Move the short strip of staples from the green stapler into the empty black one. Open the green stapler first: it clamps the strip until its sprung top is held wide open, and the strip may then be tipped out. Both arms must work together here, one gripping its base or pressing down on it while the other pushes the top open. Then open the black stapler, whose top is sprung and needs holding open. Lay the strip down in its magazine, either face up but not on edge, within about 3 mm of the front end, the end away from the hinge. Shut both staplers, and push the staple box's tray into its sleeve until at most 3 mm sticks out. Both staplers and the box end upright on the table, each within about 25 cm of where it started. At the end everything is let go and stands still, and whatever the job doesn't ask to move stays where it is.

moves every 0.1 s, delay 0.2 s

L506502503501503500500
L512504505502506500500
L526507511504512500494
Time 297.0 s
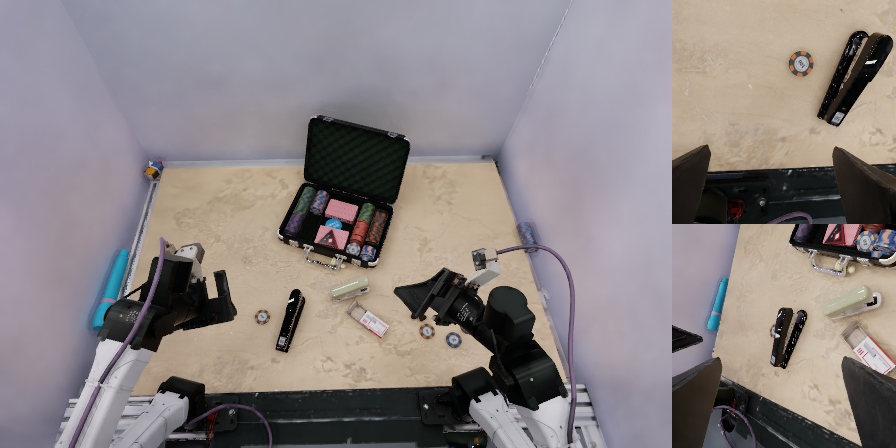C556 R538685336442529576565573522088 L436707333513584552597478510087

L536510518507517499494
L531508520507514499500
L533507524509514499500
L536505526511516498500
L533503523511515498500
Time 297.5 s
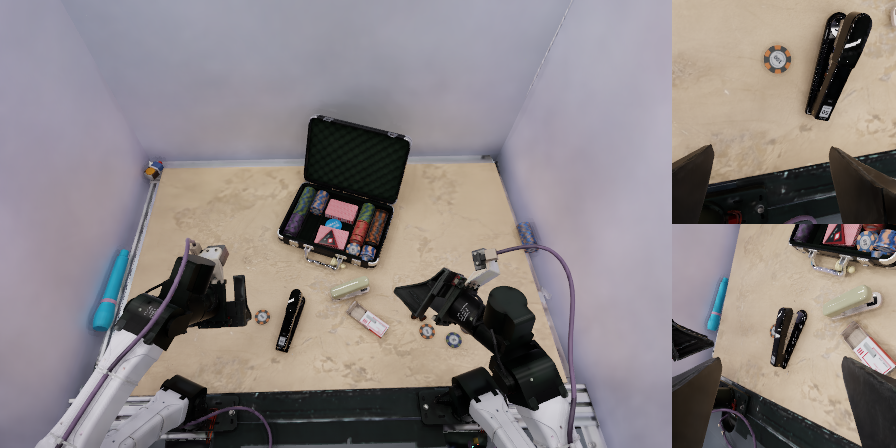C556 R538685336442529576565573522088 L446712335522584549597478494082

L536505524511517499494
L539504526512519498494
L536502522511517498495
L539503523512519497500
L542503523512520496500
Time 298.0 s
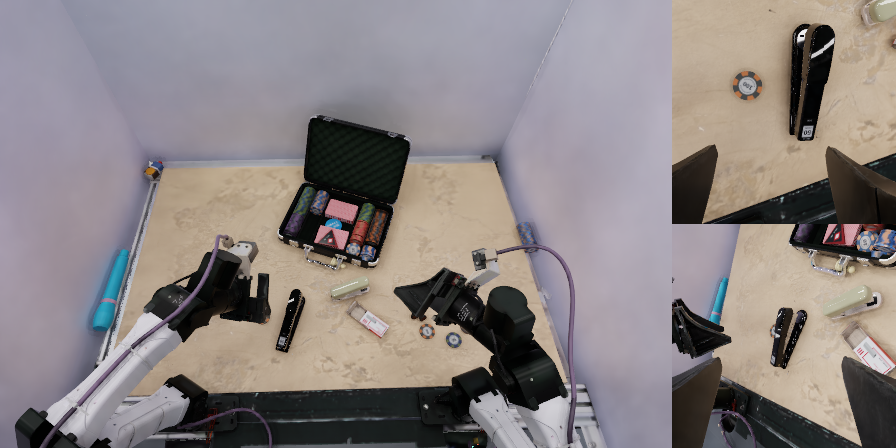C556 R538685336442529576565573522088 L457716341531582549594480473077

L538502520511518496500
L541504520511520496494
L544503521512522496494
L540501519511520496500
L543502519511521496500
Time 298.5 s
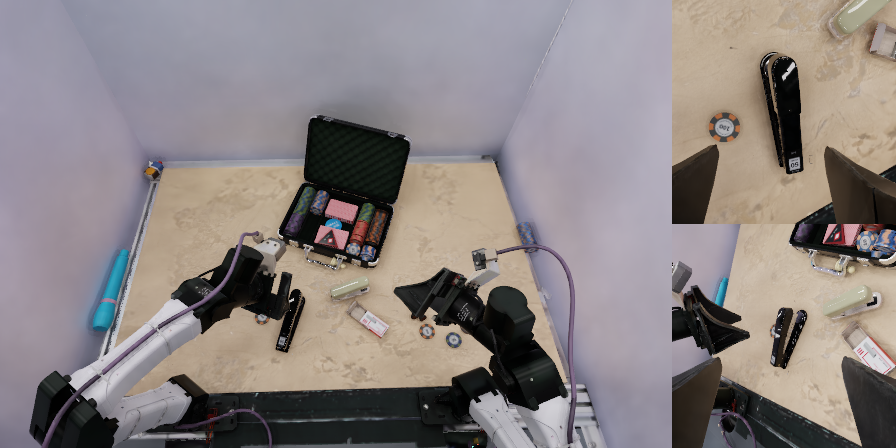C556 R538685336442529576565573522088 L469720347541578548587483454071

L546499520512522495500
L542496519511520494500
L546495520512522494494
L550490524513523493494
L547485523513520492495
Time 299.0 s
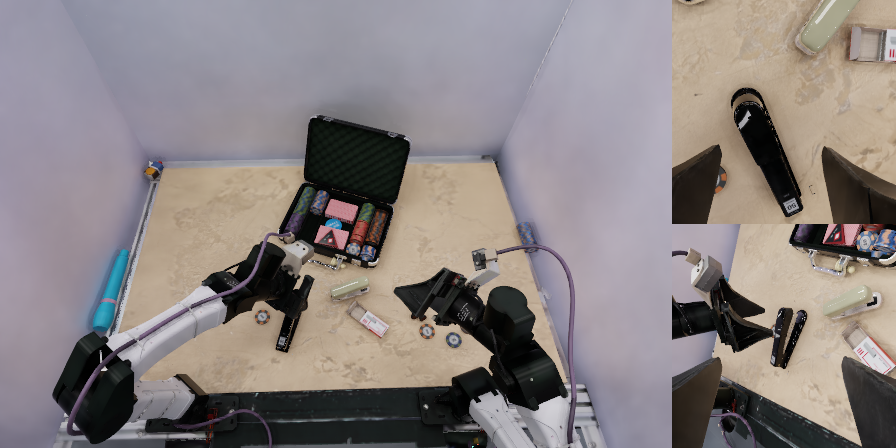C556 R538685336442529576565573522088 L479728351549577541576486436070

L551488523513522492500
L551490522513523492500
L546489519512521492500
L548490519512522492494
L545489517512521493494
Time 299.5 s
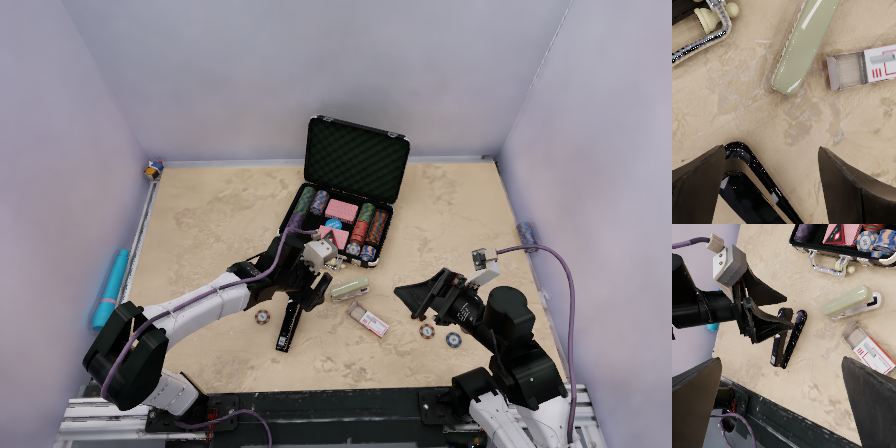C556 R538685336442529576565573522088 L493731358559573534559489420065

L546488518512521493495
L537487514510517493500
L532488511509515493500
L529488510509513493500
L530488511508513493500
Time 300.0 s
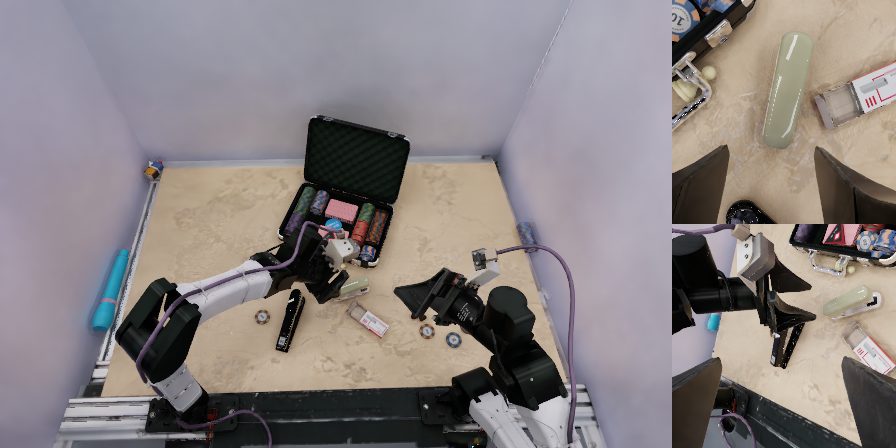C556 R538685336442529576565573522088 L503733363566571527544494410060

L529488510508512494500
L527488508507511494500
L525487507507510494500
L524487506506510494500
L524488507506510494500
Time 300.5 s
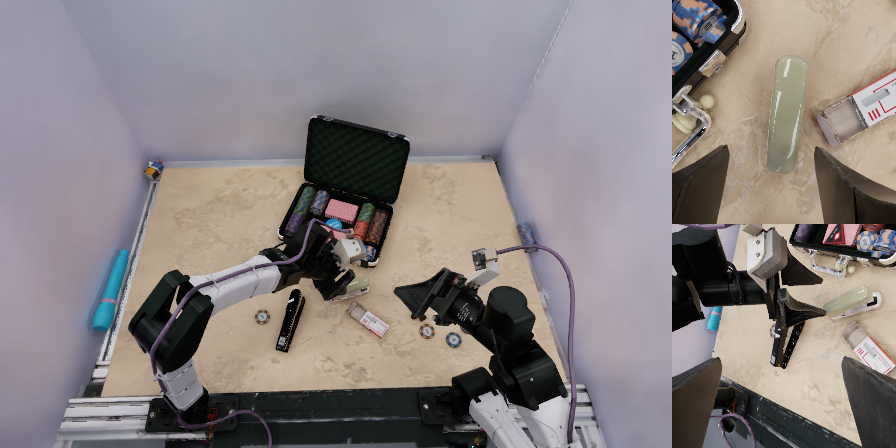C556 R538685336442529576565573522088 L507734365568569524536496407060

L523488506506509494500
L520488504505508494500
L517488503504506494500
L516487503504505494500
L515486504504505494500
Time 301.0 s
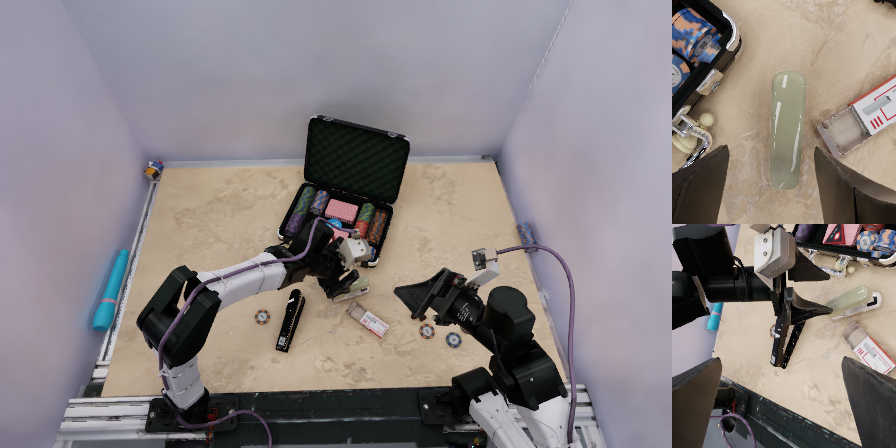C556 R538685336442529576565573522088 L510734366569569521532497405060

L515486504504505495500
L515487504504505495500
L513488504504504495500
L509493501503503497500
L504498499
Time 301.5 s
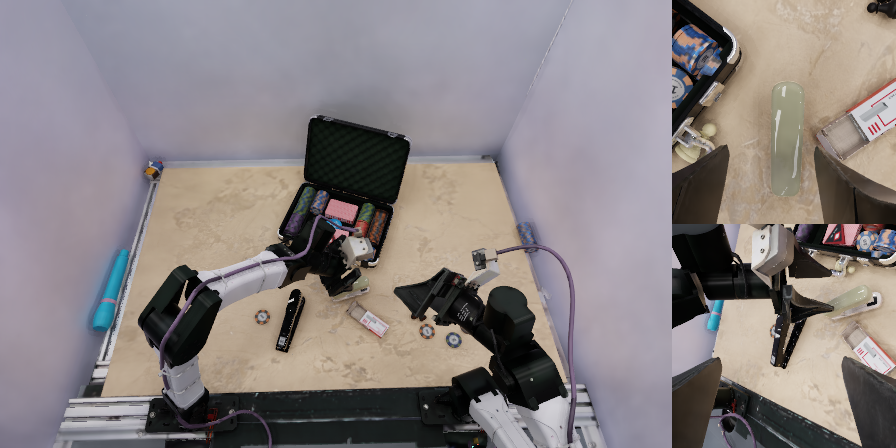C556 R538685336442529576565573522088 L512731367572566521529499404060

hold
hold
hold
hold
hold
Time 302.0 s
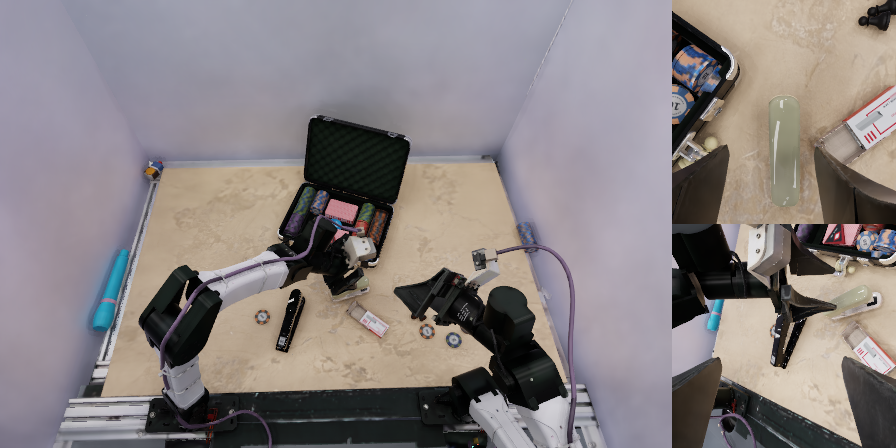C556 R538685336442529576565573522088 L514731367574564521527500404060

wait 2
L504507500500499499500
L510513500500498497500
L514520500500498496500
L515524498500497496500
L514527497499497496500
L513526498499496496500
L509518501500496497487
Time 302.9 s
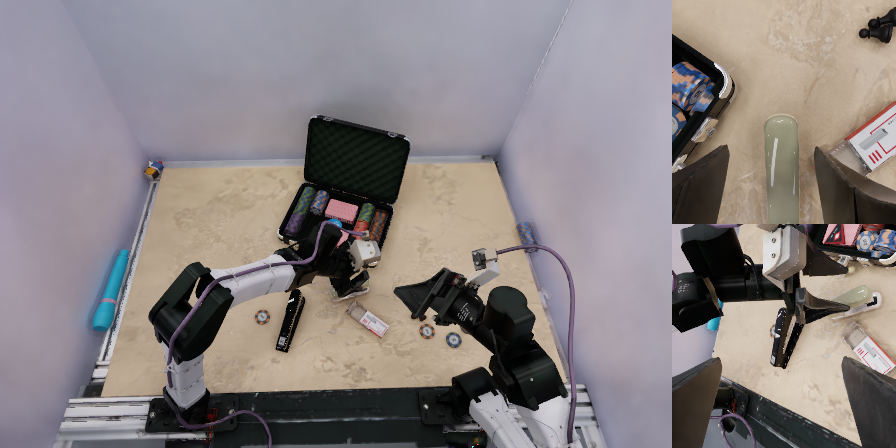C556 R538685336442529576565573522088 L520737366577560521525501403060

L503511501500495498487
L498505502500495499490
L496503501499495500500
L494505500498496501500
L494506499498496502500
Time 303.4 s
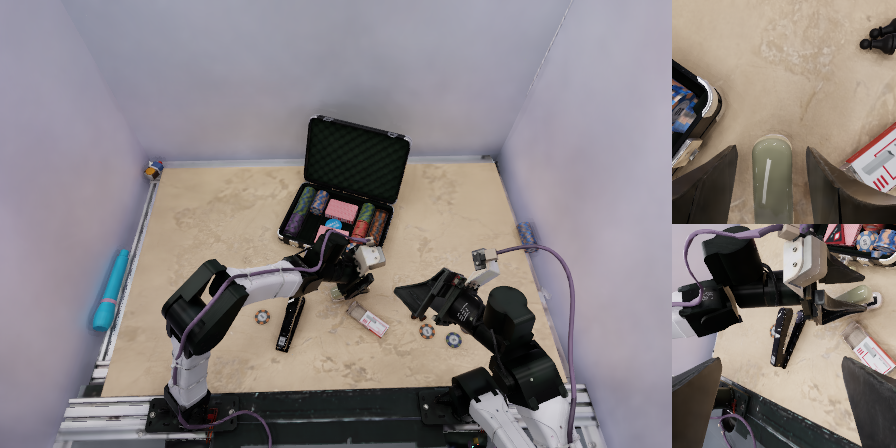C556 R538685336442529576565573522088 L523739367579558522526501403047

L494506499498497502491
L496503499499498501491
L498501499500499500494
hold
L500497500
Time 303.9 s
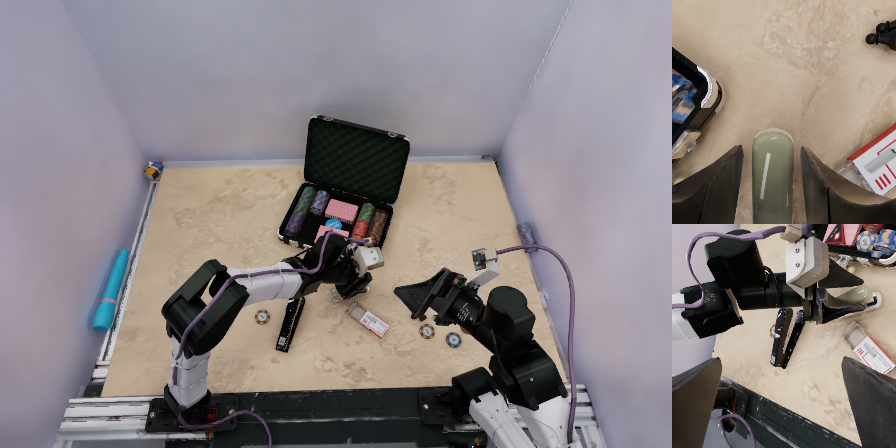C556 R538685336442529576565573522088 L521741366577559523529499404039

L501496501
L501495501501500499462
L501496501501500499462
L501496500500500500474
L501496500500500500473
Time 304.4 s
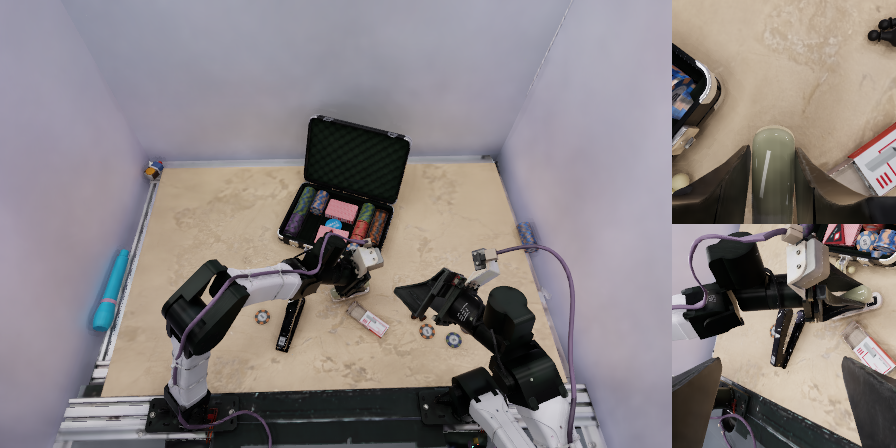C556 R538685336442529576565573522088 L521742366577559523530499404028

L501496501501500500473
L502501501499500506490
L502506501497500513490
R498502500502498499494 L502510501495501518490
R497504499503496497494 L501516501494501522490
R493509499508492494490 L495524498494501519490
R490509498513488491494 L488528495494501516490
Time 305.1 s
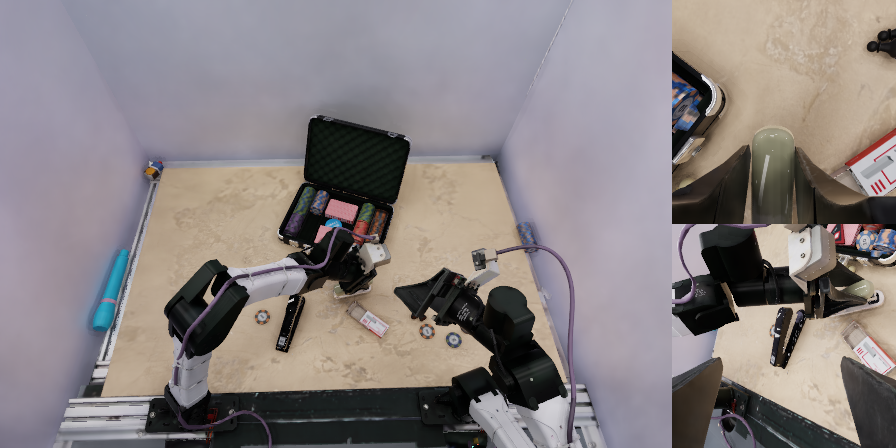C556 R538686336442530576566572522082 L525738368572565523530501405028

R486510497517484489490 L486525493495501512490
R484507496520481488493 L490518496497501508490
R484505497521480488490 L494506499497501507490
R484504497522480488494 L495496499496500506490
R484503496521481489490 L495481498493498507490
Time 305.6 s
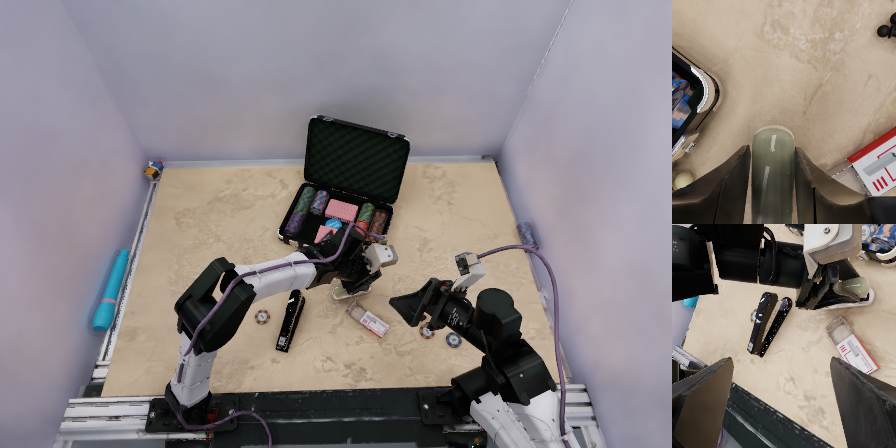C556 R535695335435531570570560538069 L523742367565573521530500405028

R485502496521482490494 L494469497491496507490
R487500497519484492500 L494464496490495507490
R487501498519484491494 L489466491485491508490
R485503497520482490494 L482471484480488510490
R483506496520480489490 L476480479477486512490
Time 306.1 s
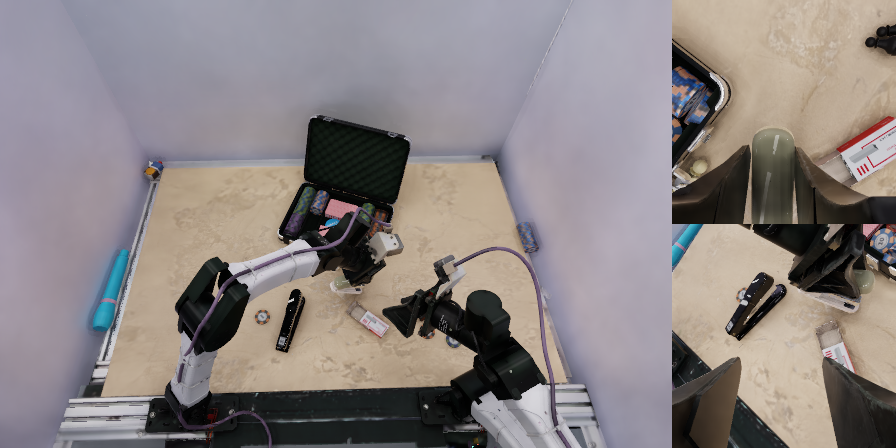C556 R531700334427529562568543559058 L524730368562577518533496406028

R483510497520479488493 L474486478475485512490
R483511498520480488490 L472495477473484513490
R483510497521479488494 L472500476472484514490
R482509496521479489490 L473506476471483513490
R483508497521479489494 L473509476471483513490
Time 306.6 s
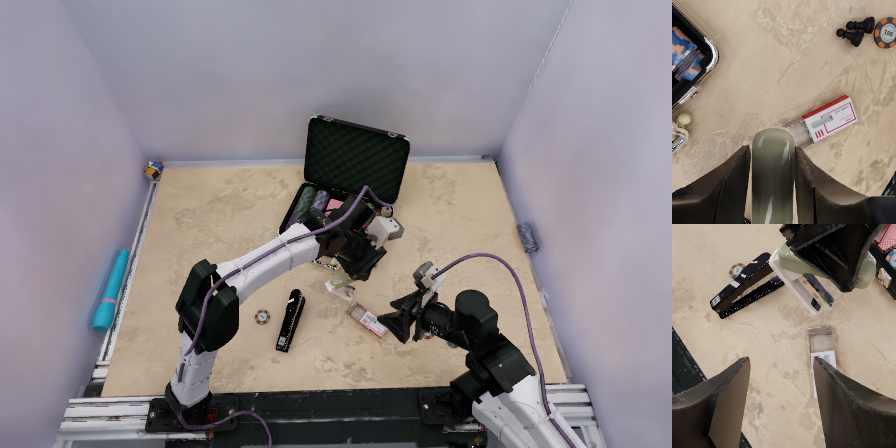C556 R526707332419531551558522579043 L519720362552585510548481414028

R483509497521480489490 L473512477471483512490
R483510497521479489494 L476514478471483511490
R483510497521479489490 L478518478471483510490
R483510497521479489494 L479522478471483510490
R483510497521479489494 L480525478472483510490
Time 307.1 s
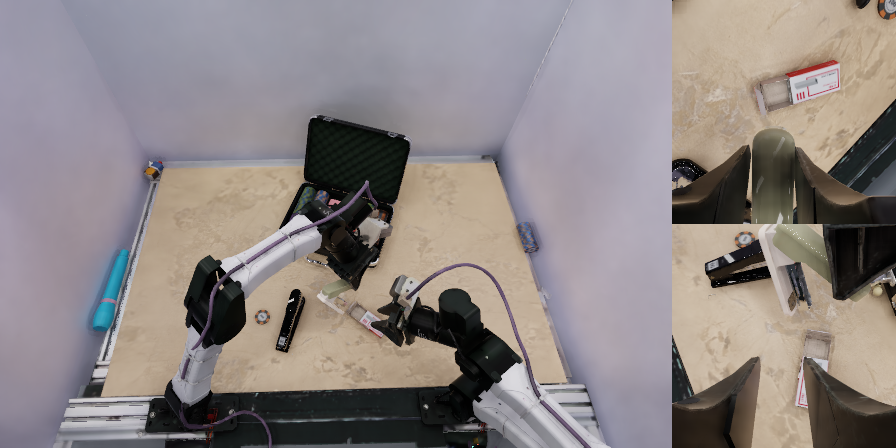C556 R522714331415536538540498592030 L512724356540591495565468431028

R482511497521479490500 L480529478471483510490
R477515499520480490500 L479533476471483511490
R474517501519482491500 L479533476471483511490
R476513502516486494500 L482526478475486509490
R478507507513492498500 L486519481478489507490
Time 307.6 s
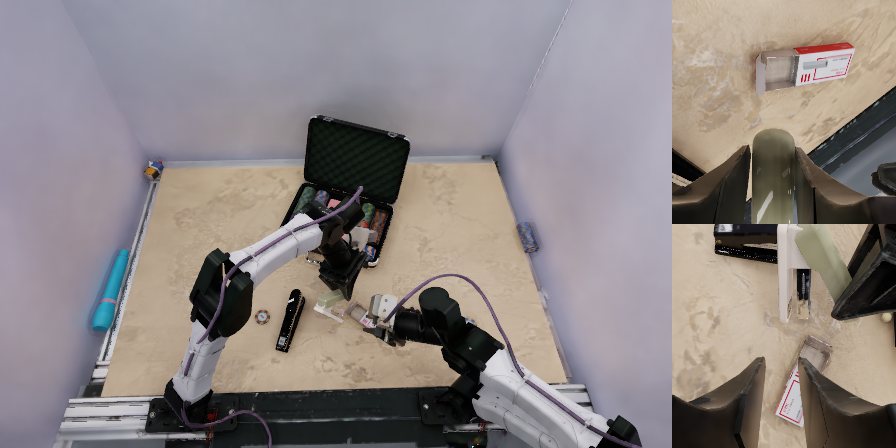C556 R515722329413544524515477596024 L507733352534592480579461453028

R480500511511496502500 L489513483482491505490
R480497511509498504500 L489512484483492505490
R482497509508499504500 L489512485484492505490
R484497507506499504500 L489511486485493504490
R486496506505500503500 L489510487485493504490
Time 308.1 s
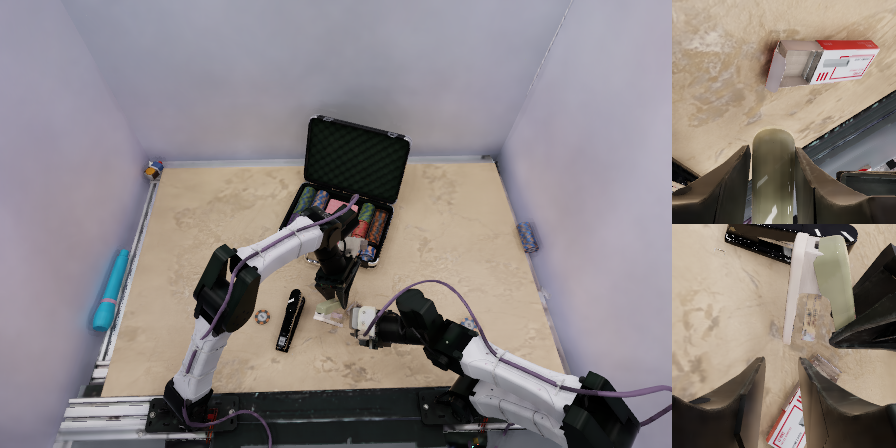C556 R509728330414547520506470595024 L505737349532591473584459464028

R487493507505500504500 L489510487486494504490
R487495506505500503500 L490509488486494504490
R487495506504500503500 L490510488486495504490
R489495504504500503500 L491509488487495503490
R492493504503500504500 L491507488488495503490
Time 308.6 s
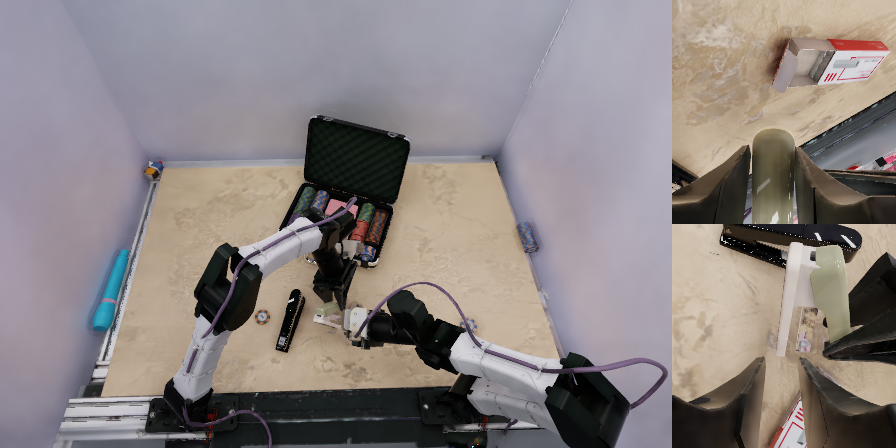C556 R506731332414547521506468595024 L504739348532590470586459469028

R493490503503500504500 L491505489489496503490
R495491502503500504500 L493503490489496502490
R496493501502500503500 L493502491490497502490
R496493501502500503500 L494502491490497502490
R497494501 L493503492491497502490
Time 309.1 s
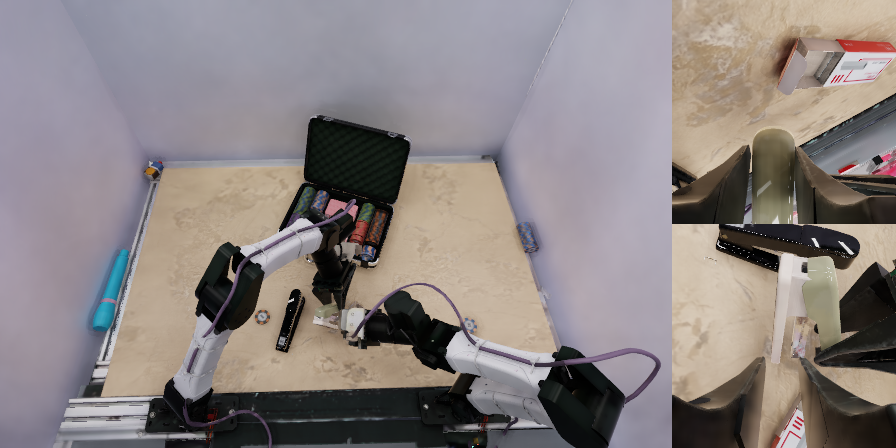C556 R505730332414546522506467594024 L503740347531589468587459471028

R498496500 L494502492493498502490
R499498500 L496500494495499501490
L498499495
L499499498
hold
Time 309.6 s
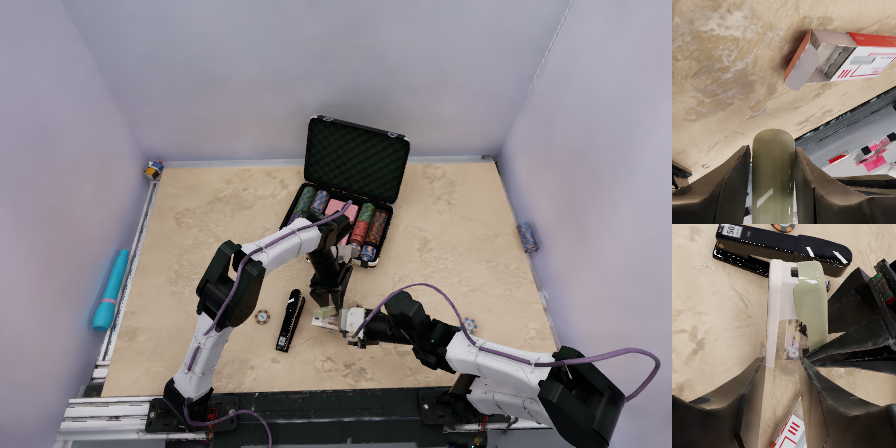C556 R504729333413543522507465594024 L501741345531587461588458477028

hold
hold
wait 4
R498505497495502501500
R495509494491504502500
R493513496491504502500
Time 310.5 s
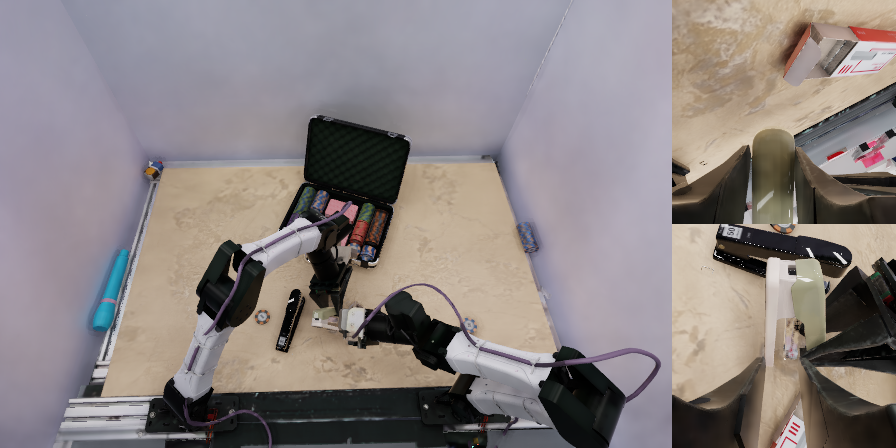C556 R504729332413543522507466594024 L501741345531587461588458478028

R492515500494503501500
R495510504497502501500
R495506505
R495502505
R495502504
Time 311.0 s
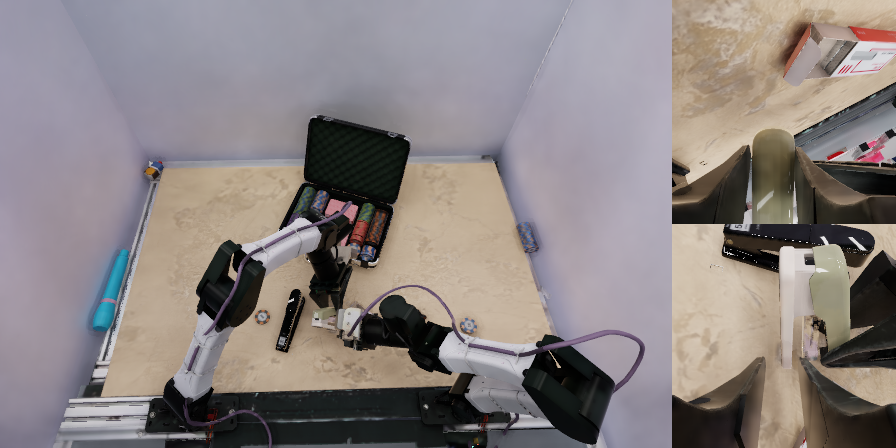C556 R502734331413545522510474596024 L501741345531587461588458478028

R497503503
R498501502
R498501502
R499502501
R499503501
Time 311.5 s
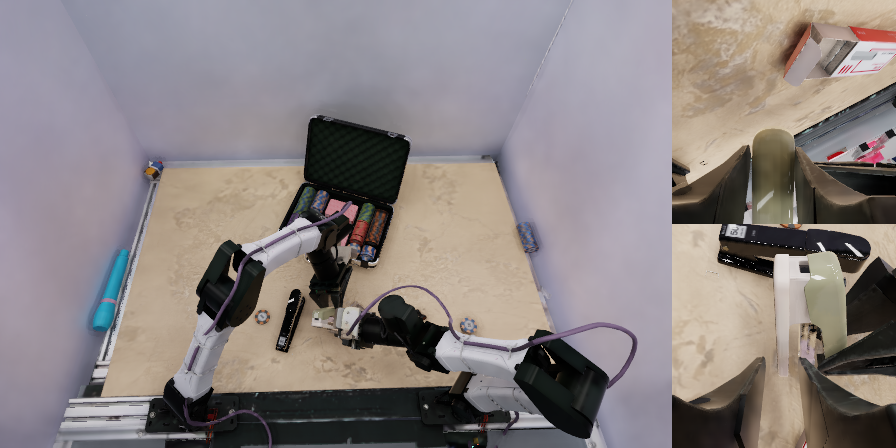C556 R501734332413543522511473596024 L501741345531587461588458478028

R500502501
hold
R498500501
R496501501
R495502502
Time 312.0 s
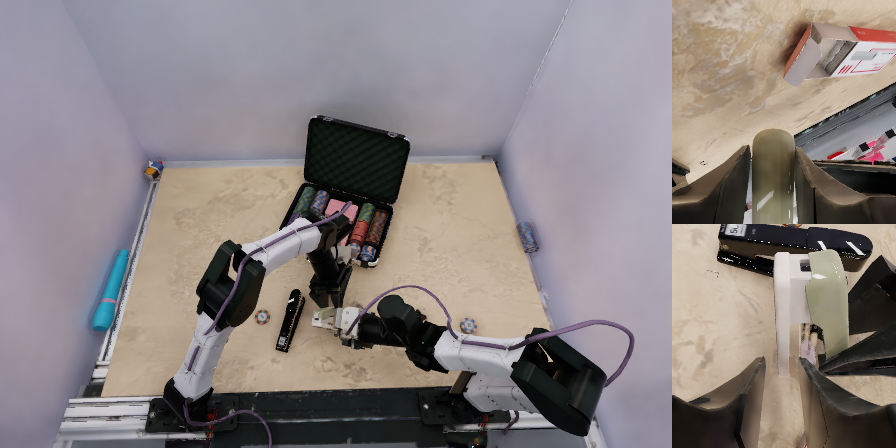C556 R501735332413544522511473596024 L501741345531587461588458478028

R493501502
R493499502
R492497503
R493495503
R494494503
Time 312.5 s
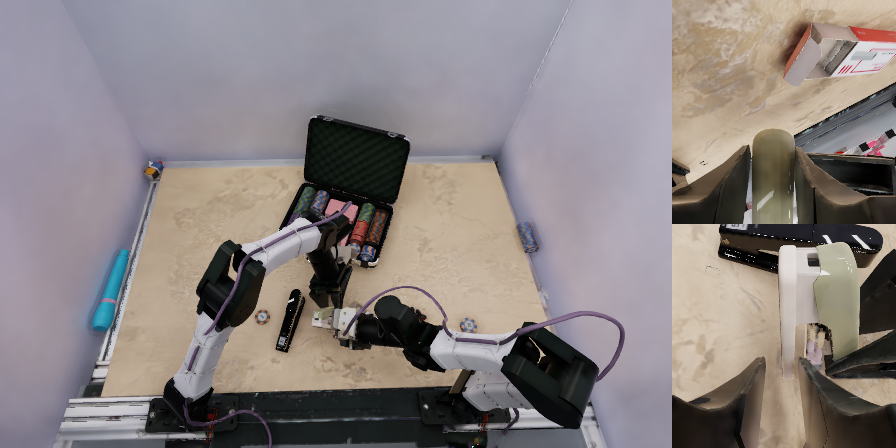C556 R500737332413545521510474596024 L501741345531587461588458478028

R494492503
R495492503
R495493503
R495493503
R495493503
R496494503
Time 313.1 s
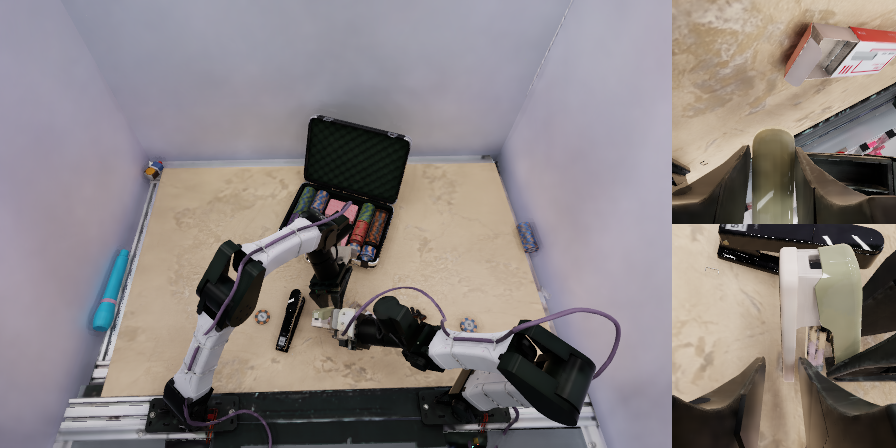C556 R500737332413545521510474596024 L501741345531587461588458478028

R497496502
hold
hold
hold
R500499500500500500491
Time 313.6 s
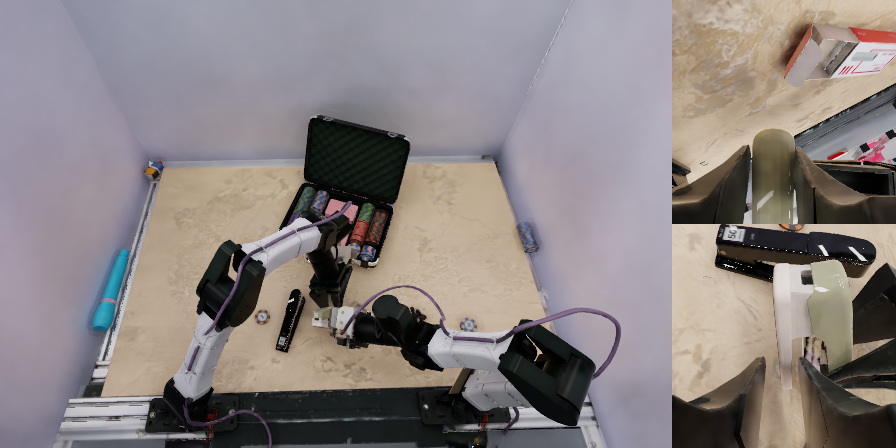C556 R498736333413544522511473596024 L501741345531587461588458477028

R501499501500500500491
R501499500500500500478
R501500500500500500484
R501500500500500499492
R501500500500500499492
R501500500500500499492
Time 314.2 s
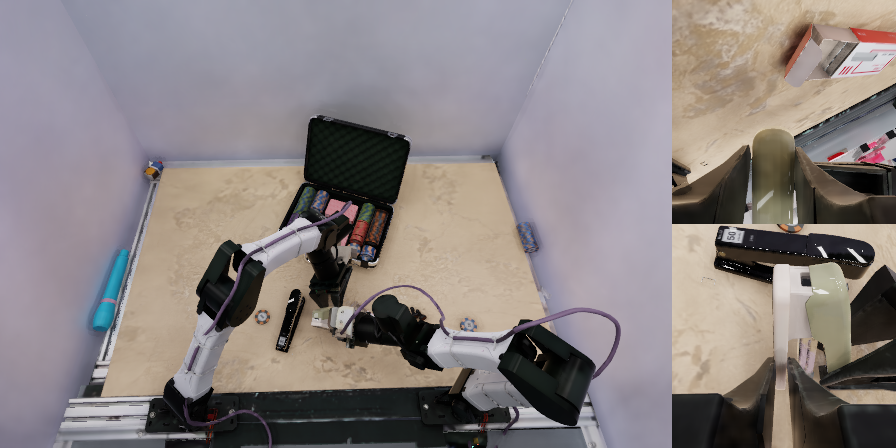C556 R498736333413543522511473596009 L501741345531587461588458477028

R501500498497502500492 L501499501503499500490
R500500496494503501492 L501499502505498499490
R499500494489505503492 L500497505509496498490
R498499491485507504492 L499495506512494498490
R496497490481508506492 L498492509517492497490
R495496490479510507492 L498490512520491496490
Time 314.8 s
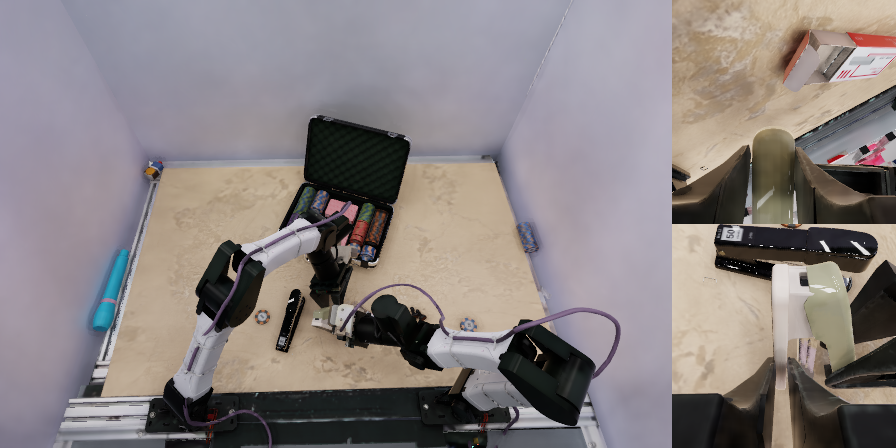C556 R498736332413545522515481597009 L502742345533587464588457478028

R495497490478511507492 L498490514521490496490
R495498490477512507492 L498492514521490496490
R495499490476513507492 L499494514521490496490
R496500490476513507492 L499495514522490496490
R495501491476513507492 L499495514523490495490
